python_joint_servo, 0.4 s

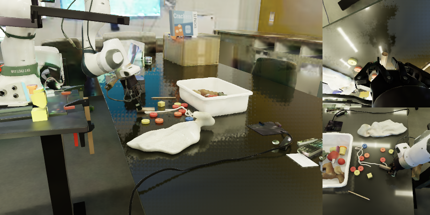R joints 45 50 -32 -141 -22 205 67, 483 83 30, 35 -10 -93, 31 95 2, 49. Camera 195 -1127 463, 30 90 -33, 95 -31 0
arm.servo_j([0.790, 0.873, -0.553, -2.461, -0.380, 3.570, 1.162])
arm.gripper.move(0.049)

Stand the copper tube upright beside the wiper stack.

arm.servo_j([0.774, 0.892, -0.536, -2.442, -0.388, 3.552, 1.161])
arm.gripper.move(0.050)
